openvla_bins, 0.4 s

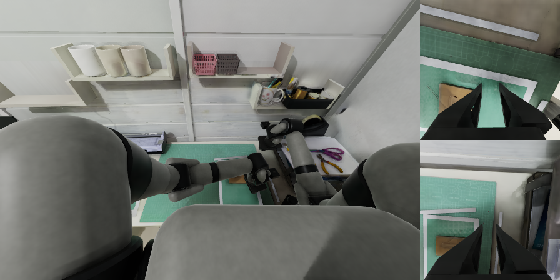R 284 41 709, -4 38 92, 100 -5 7, 25. L 216 234 646, 22 64 74, 25 69 -68, 34. Base. Camera 646, 1 -70 -72

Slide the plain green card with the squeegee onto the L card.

128 128 128 128 128 128 71 130 131 133 129 129 127 96 128 128 128
